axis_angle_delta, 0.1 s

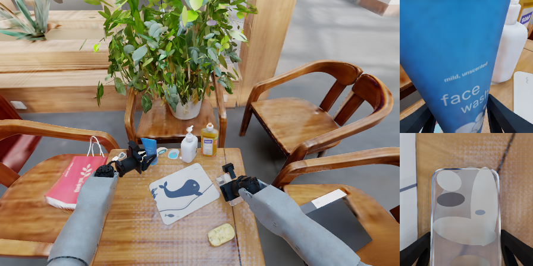R 591 -76 16, 46 21 -86, 44 -90 1, 69. L 712 283 111, 71 -66 -27, -68 -73 1, 49. Base. Camera 159 59 829, 69 0 -72, 0 -100 0

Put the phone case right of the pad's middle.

right position: 0.0 0.0 0.0; rotation: 0.89 0.44 -0.11 0.1; gripper: 5.8
left position: 0.0 0.0 0.0; rotation: 0.37 -0.12 0.92 0.1; gripper: 1.5
base: 0.0 0.0 0.0
